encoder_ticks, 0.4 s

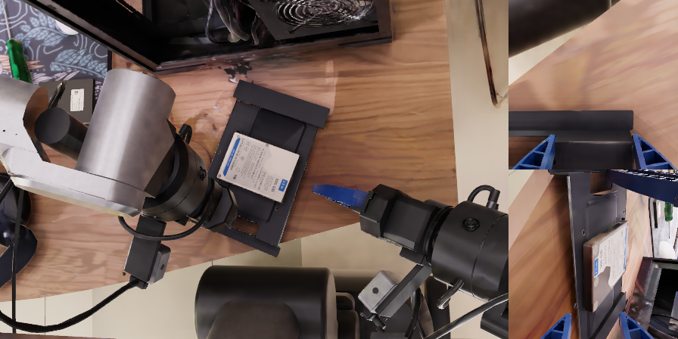R joints 31 -29 -4 -111 82 -65 -96, 188 -146 52, 33 83 -46, 24 40 89, 31. L joints -83 28 -98 -110 -100 -68 11, 168 29 23, -21 9 -97, 37 93 0, 49. Camera 157 -225 697, 10 26 -96, -3 -96 -27
2397,1723,2003,786,2980,1310,955,31,1101,2366,929,800,914,1275,2173,49

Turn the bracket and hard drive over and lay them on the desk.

2375,1745,2031,802,3010,1325,922,31,1104,2381,931,788,911,1288,2176,7
